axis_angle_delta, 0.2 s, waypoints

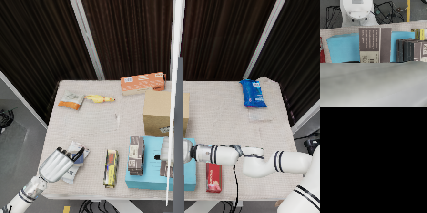R 287 4 243, -16 19 -97, 9 98 18, 46, tips -19 87 125, -34 125 144, -31 76 88, -43 78 70, -59 76 60. L 300 362 207, 56 -34 -76, 43 -66 61, 88, tips 2 71 139, 15 145 149, 19 75 87, 34 77 76, 49 78 63. Camera -33 17 1200, 49 2 -87, 3 -100 -1

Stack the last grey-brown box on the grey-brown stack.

right position: 1.7 5.8 0.1; rotation: -0.86 0.01 0.50 4.9; gripper: 2.8; thumb: 0.0 0.0 0.0; middle: 0.0 0.0 0.0
left position: 0.0 0.0 0.0; rotation: 0.00 -0.10 0.99 0.1; gripper: 9.0; thumb: 0.0 0.1 -0.1; index: 0.0 -0.1 0.0; middle: 0.0 0.0 0.0
